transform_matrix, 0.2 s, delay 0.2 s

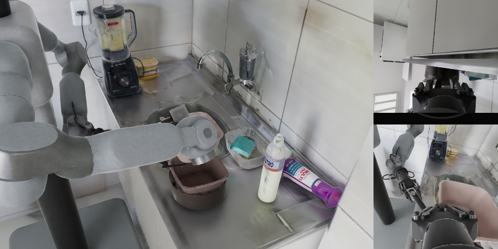R 388 -260 189, 9 78 -62, 98 5 20, 4. L 301 -148 46, 60 -79 -10, 79 61 -9, 47. Camera 112 -1018 838, 32 74 -59, 92 -40 0
right matrix: -0.183 0.979 0.086 0.388 0.628 0.049 0.777 -0.260 0.757 0.197 -0.623 0.189; gripper: 0.004
left matrix: -0.132 0.786 0.604 0.301 0.027 0.612 -0.791 -0.148 -0.991 -0.088 -0.102 0.046; gripper: 0.047

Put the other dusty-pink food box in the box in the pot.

right matrix: -0.177 0.980 0.090 0.383 0.634 0.044 0.772 -0.297 0.753 0.194 -0.629 0.188; gripper: 0.000
left matrix: -0.132 0.786 0.604 0.301 0.027 0.612 -0.790 -0.147 -0.991 -0.088 -0.102 0.046; gripper: 0.048
